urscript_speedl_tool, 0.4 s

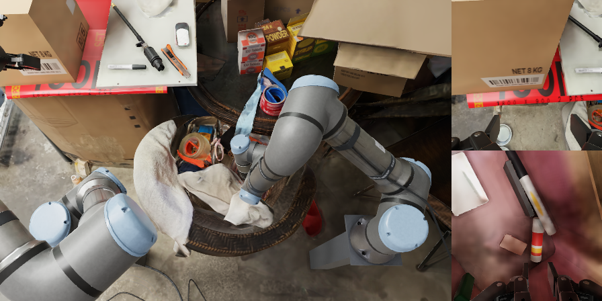R 104 1381 428, 21 95 -25, 68 -32 -65, 28. L -544 699 550, 1 88 48, 100 1 -2, 88. Camera 1137, -1 92 40, 100 1 0

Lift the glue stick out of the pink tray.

speedl(in_tool([0.007, 0.001, 0.056, 0.00, 0.00, 0.00]), a=5) # right
rq_move(175) # right
speedl(in_tool([0.000, 0.000, 0.000, 0.00, 0.00, 0.00]), a=5) # left
rq_move(0) # left
